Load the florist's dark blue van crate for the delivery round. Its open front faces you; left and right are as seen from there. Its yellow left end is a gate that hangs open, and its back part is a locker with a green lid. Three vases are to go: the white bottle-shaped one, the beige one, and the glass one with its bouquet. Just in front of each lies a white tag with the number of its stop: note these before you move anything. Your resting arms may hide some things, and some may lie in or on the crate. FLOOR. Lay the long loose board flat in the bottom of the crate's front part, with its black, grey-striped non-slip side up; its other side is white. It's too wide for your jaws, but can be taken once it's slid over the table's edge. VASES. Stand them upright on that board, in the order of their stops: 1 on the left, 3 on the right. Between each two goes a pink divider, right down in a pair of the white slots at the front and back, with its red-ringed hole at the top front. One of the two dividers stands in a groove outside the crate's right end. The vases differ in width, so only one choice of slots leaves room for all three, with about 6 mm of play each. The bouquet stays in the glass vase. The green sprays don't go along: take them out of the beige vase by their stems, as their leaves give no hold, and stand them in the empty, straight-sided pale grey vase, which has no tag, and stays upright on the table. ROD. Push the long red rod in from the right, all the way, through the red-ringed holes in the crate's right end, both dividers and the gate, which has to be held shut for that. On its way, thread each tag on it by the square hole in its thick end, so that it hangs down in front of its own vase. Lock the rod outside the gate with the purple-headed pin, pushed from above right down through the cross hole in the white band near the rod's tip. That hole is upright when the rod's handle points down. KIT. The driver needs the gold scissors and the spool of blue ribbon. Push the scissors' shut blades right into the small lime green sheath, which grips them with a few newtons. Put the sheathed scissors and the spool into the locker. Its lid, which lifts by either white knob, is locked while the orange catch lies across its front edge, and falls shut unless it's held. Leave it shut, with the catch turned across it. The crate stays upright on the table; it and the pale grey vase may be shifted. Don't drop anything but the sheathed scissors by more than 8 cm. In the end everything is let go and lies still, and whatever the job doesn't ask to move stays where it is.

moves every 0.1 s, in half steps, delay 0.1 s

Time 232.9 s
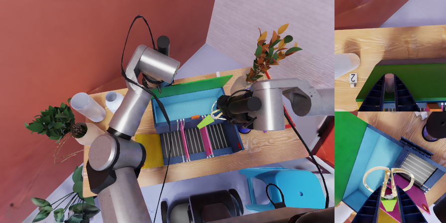C568 R544664312489594531558531425029e618591283 L481659343495594532599500516016e464601261

R406514546485526521490e428520515
R405512542485526521490e427518511
R413512538486524519490e431518508
R419512531488522517490e436516503
R435512526489520515490e446512500
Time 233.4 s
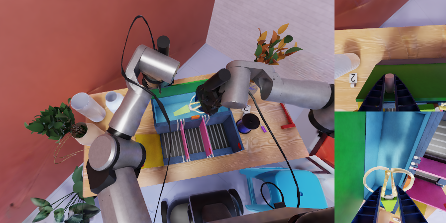C568 R523668322479595522537529412029e602596286 L481659343495594532599500516016e464601261

R451510516490516512490e458508500
R471506512496510507490e473506498
R484502503e488502498
R494500500
hold
